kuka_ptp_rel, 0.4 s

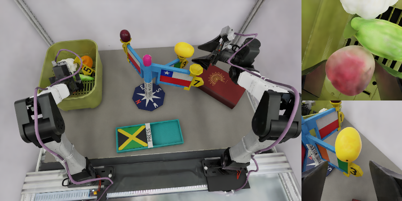R joints -9 102 68 35 -69 0, 468 -216 267, 49 87 1, 87 -49 0, 83. L joints 13 113 70 -1 -16 -1, 465 461 50, 60 43 -68, 41 -89 -20, 88. Camera -33 32 816, 45 -3 -89, -7 -100 -1

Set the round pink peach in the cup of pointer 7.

R: GRIP(82.7)
L: PTP_REL {A1 0.14, A2 0.20, A3 0.01, A4 0.07, A5 0.29, A6 0.15}
L: GRIP(47.9)
